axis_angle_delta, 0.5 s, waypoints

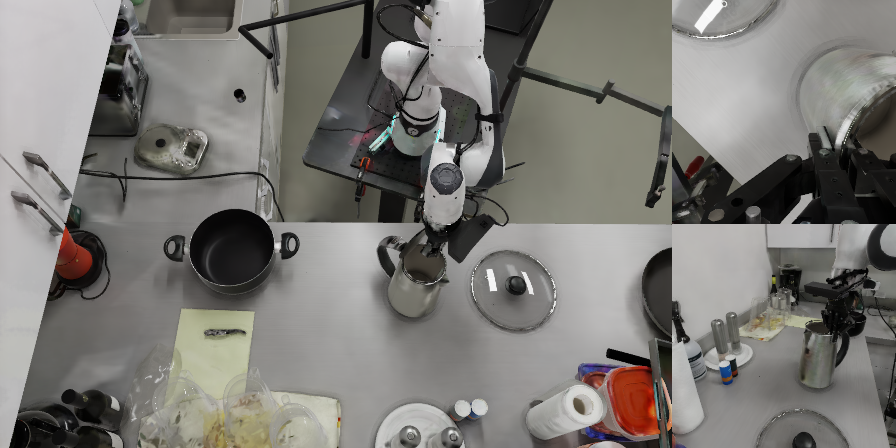R 433 179 211, 1 12 -99, 93 -36 -3, 8. Camera 1078 138 1518, -43 -16 -89, -35 94 0

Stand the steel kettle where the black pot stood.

position: -0.6 -0.1 -0.1; rotation: 0.76 0.15 0.64 0.4; gripper: 0.0
